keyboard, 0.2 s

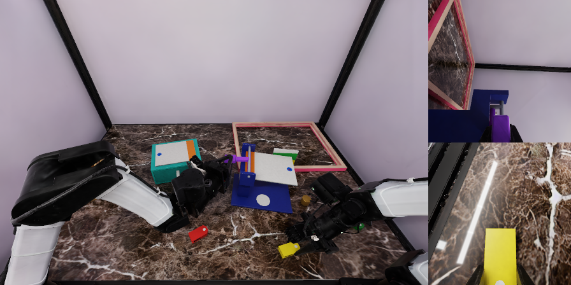R 224 564 205, -61 77 -18, -27 1 96, 27. L 45 422 408, 56 -4 83, -10 -99 2, 14. Camera 581, -1 65 76, 100 1 0

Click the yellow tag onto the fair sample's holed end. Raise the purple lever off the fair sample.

R> d4 r24 w7 e1 x27 L> x9
